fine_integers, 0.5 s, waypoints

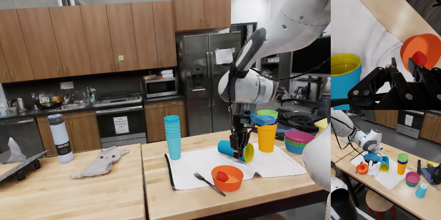R 395 2 95, -10 20 -98, -47 85 22, 31. Camera -207 435 494, 94 -23 -25, -27 -96 -10
39535,224,9464,7699,-29826,-3360,3117

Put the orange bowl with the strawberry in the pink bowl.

39716,1659,9500,7811,-29497,-3730,3213
